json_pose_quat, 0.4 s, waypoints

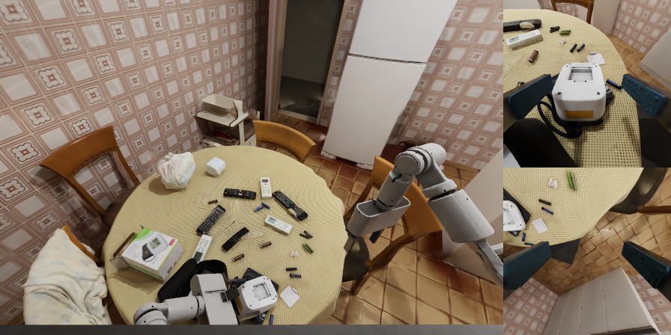R 414 -347 236, -7 5 -100, 33 -94 -7, 94. L 304 11 101, 32 -72 -62, -91 -40 0, 94. Base. Camera 56 -1 879, 75 0 -66, 0 -100 0
{"right": {"position": [0.414, -0.347, 0.236], "rotation": [0.031, -0.984, -0.171, 0.032], "gripper": 0.094}, "left": {"position": [0.304, 0.011, 0.101], "rotation": [0.239, 0.754, -0.491, 0.366], "gripper": 0.094}, "base": [0.000, 0.000, 0.000]}

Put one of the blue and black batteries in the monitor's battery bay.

{"right": {"position": [0.404, -0.238, 0.133], "rotation": [0.050, -0.900, -0.432, 0.031]}, "left": {"rotation": [0.239, 0.755, -0.489, 0.365]}, "base": [0.000, 0.000, -0.001]}
